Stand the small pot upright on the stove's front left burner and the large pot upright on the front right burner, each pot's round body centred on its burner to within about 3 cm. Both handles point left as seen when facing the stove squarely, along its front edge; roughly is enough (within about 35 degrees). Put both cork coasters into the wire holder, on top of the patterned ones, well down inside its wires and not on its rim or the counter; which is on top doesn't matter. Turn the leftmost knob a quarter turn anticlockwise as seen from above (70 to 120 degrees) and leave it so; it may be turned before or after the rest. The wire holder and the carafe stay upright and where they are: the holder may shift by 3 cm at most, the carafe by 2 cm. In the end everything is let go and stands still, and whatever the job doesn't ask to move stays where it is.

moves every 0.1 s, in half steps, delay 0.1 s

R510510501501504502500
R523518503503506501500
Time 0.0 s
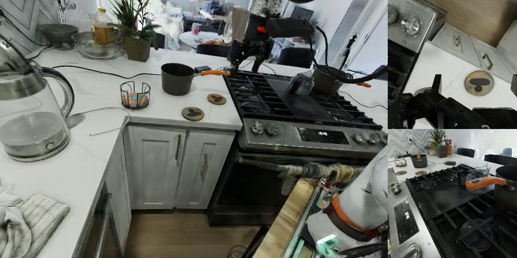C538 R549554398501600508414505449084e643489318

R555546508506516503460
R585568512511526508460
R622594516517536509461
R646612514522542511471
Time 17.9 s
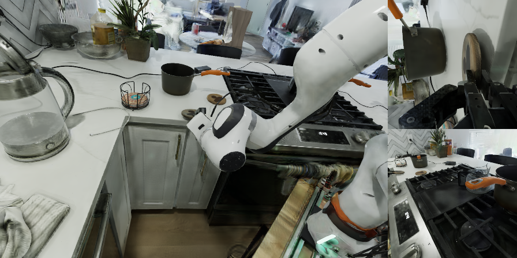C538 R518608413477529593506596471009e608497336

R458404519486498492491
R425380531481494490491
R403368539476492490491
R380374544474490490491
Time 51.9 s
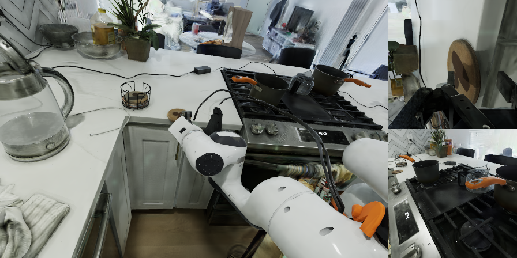C538 R505615410479533592508594468054e584559267

R496490509
R498490508
R497492504
R500494500
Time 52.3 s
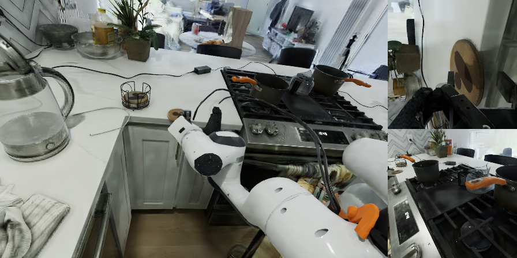C538 R505614411479531593509595470054e583561268

hold
hold
hold
hold
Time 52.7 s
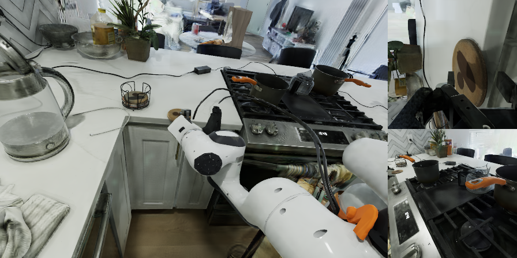C538 R505613412479531593508595470054e583562268

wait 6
R504500500
hold
R503498501500500500460
R503496501500500500460
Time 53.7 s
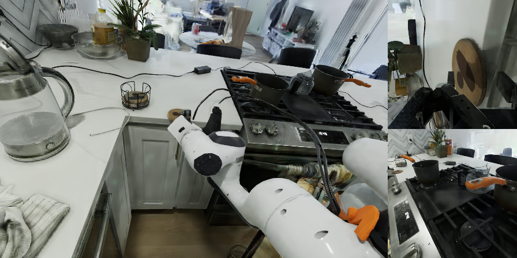C538 R505613411479531593507595470052e583562268

R503494501500500500460
R502494499500500500460
R502494499500500500468
R503494496500500500477
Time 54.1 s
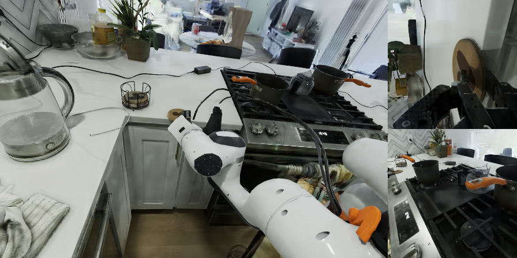C538 R505613411479531593507595470019e584561267

R503488501500500500485
R503490501499500498487
R501476502496498497488
R499462503495498496489
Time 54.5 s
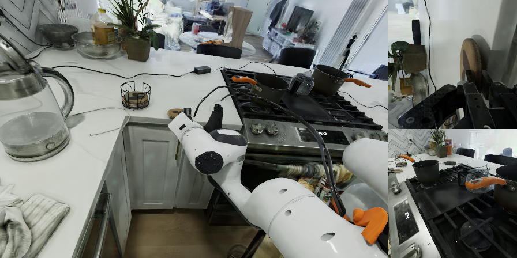C538 R505609411479529593506596472010e584560267

R489432509489496492491
R478404517483494491491
R457380529475490489491
R438372537468488488491
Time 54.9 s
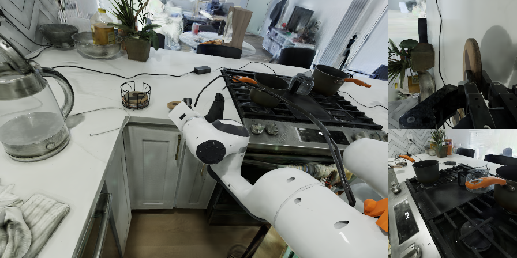C538 R503598413478528593507596473009e585554269

R413374545461486488491
R393378551459484489491
R371390552457482490491
R355400552460482490491
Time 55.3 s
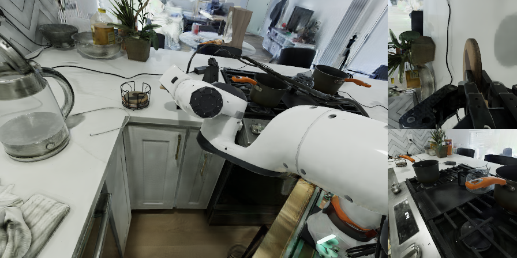C538 R493579418477541588513591461009e585531282

R338432547461480492491
R330454545467480494491
R341484539472482495491
R355506536479484496491
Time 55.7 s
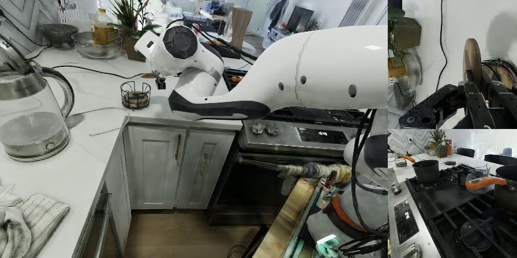C538 R473573424474558578521582446009e582518304

R389516528487488498491
R418518521493490499491
R445506517500494500491
R465494515
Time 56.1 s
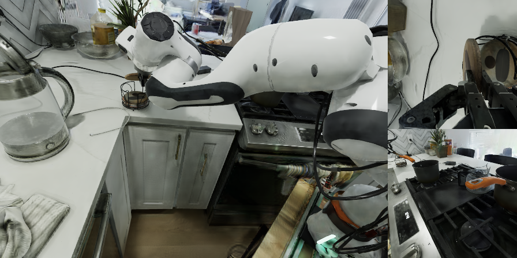C538 R459578426472565571524576440009e576522318

R476482514
R481476515
R484476516
R487476517
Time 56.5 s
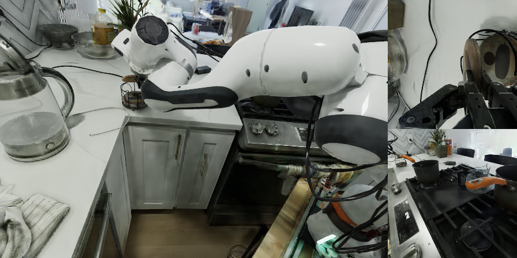C538 R457579426472565571525576440009e575524319

R490482515
R492490511
R495496503
hold
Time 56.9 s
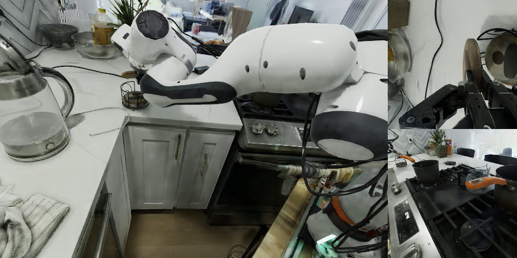C538 R456576428471564571525577441009e574524321

R498502497
hold
hold
hold
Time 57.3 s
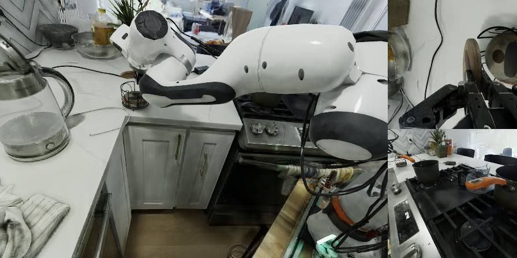C538 R455576428470564571526577441009e574525321

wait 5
R504502500
R504506500
R507518501
R509528500
R508544502
R505556502
R498560501
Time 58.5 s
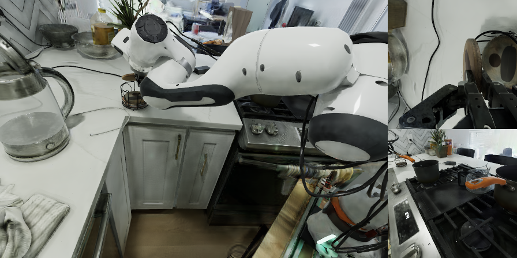C538 R457580429472565571526576441009e574525321

R497560502
R495552503
R493542504499500507491
R493530504499500507491
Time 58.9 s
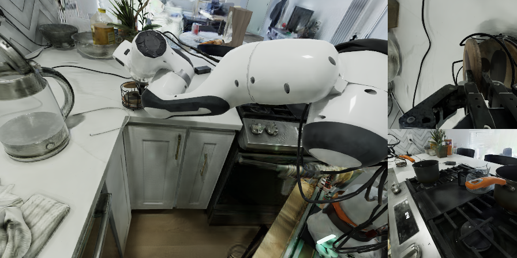C538 R457588429473565571527576441009e572528320

R493520504499498507491
R493510504499498507519
R494504501499498507519
R494502501501500506518
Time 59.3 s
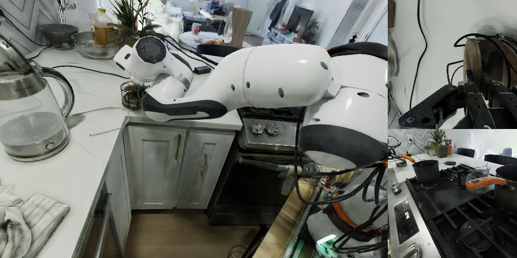C538 R457591429472565571527576441014e571530320

R495502498501498506509
R495502498
R497504499
R500506500
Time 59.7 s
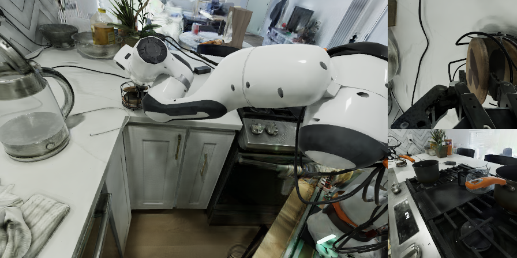C538 R456590429471564571526577441028e571530321

hold
hold
hold
hold
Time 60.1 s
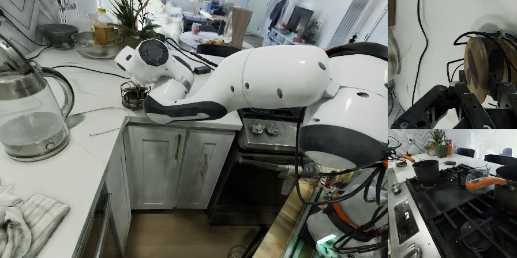C538 R456591429470564571525577441028e571530321

hold
R501494497
R503492494
R506482485
R511470478
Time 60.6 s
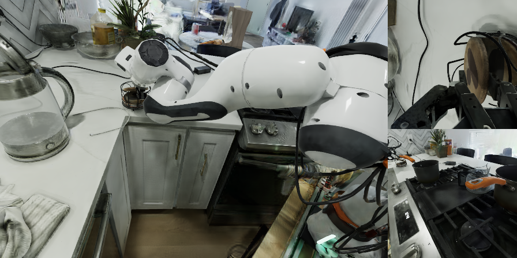C538 R456591429470564571525577442028e571529320

R524446477498502501500
R538426481497504502500
R571406504496510505500
R600396522492514507500
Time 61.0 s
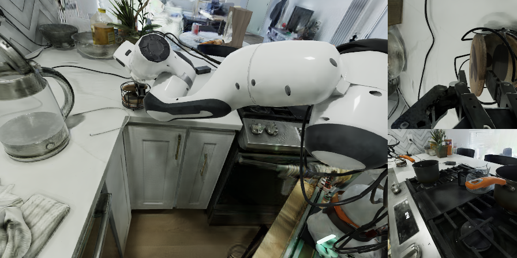C538 R456584428468562572524579443028e573526318

R634402542491520512540
R657414550487524517540
R672432552486528524536
R677446549483528528527
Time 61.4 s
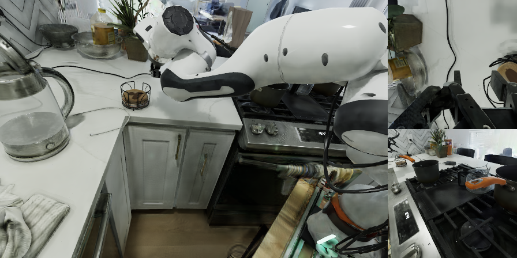C538 R473568437472560575511580441044e581516316

R680460546484530529519
R680468543484530532510
R679472541485530534500
R677476540485530534500
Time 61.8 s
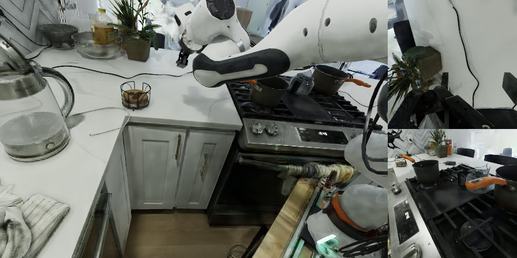C538 R499558448475558577489578438067e592506314

R677480540485530534500
R674482540485530534500
R673484538486530536500
R671486539487530537500
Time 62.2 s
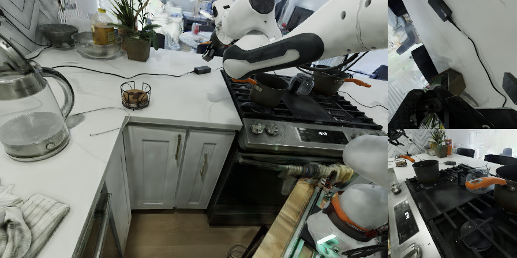C538 R526552457479558579466571439068e603499313

R673486538487530537500
R673486538488530536500
R672488536488530536500
R671488534489530534500
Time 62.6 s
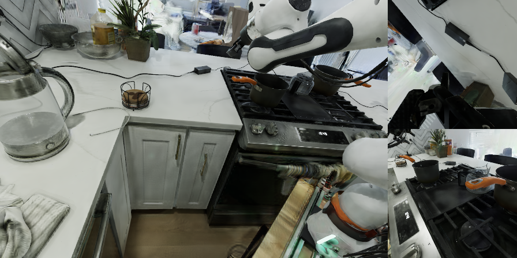C538 R554548465482558580443560444067e613495312

R671490534491530533500
R673488533491530533500
R673490531493530532500
R673492531493528532500
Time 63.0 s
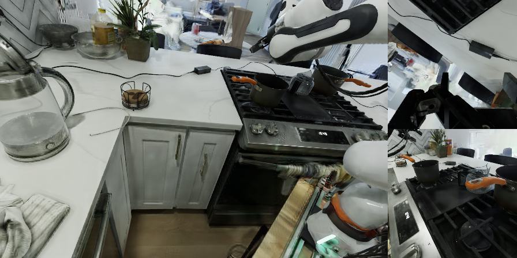C538 R582546471486558580424545454067e621492313

R672494529493528532500
R671496530493528532500
R670498528493528532500
R669502527491528533500
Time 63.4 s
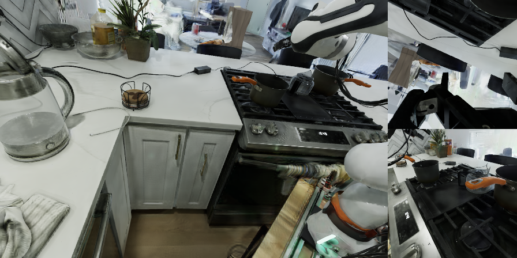C538 R614544477492559581409528470067e629490315

R670504524491526533500
R667504523491526533500
R664504527492522530500
R663502528491518528500e554494539
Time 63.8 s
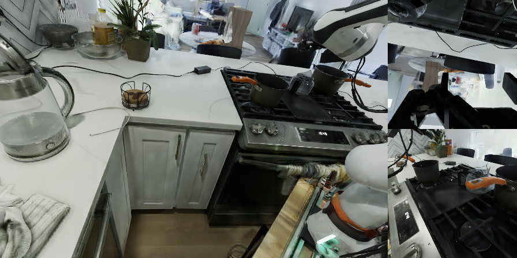C538 R640545480496560580402514485067e635489318

R662506530492512523500e556496546
R665508531495506519500
R665512531496502514500
R663514532498498508500
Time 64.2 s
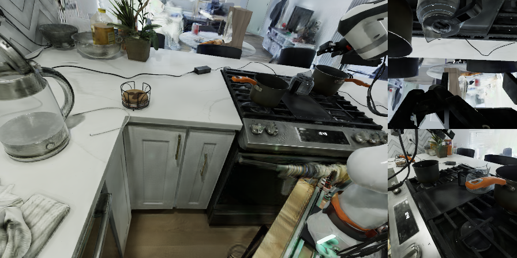C538 R668546482498562579400503495067e642489323

R663518532498494505500
R662520535499492503500
R661530540500492500500
R661540545502492499500
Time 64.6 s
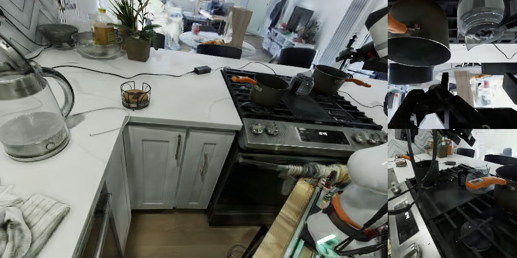C538 R695550483498563578400500497067e647489332

R645548549502492499500
R634554551502492499500
R598542548502490499500
R568528544503490498500
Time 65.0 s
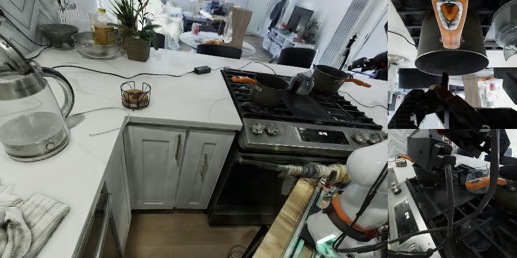C538 R718559486498564577400500498067e651492345

R534506536504490500500
R510490529504492500500
R498482522505492502500
R493478516505492502500
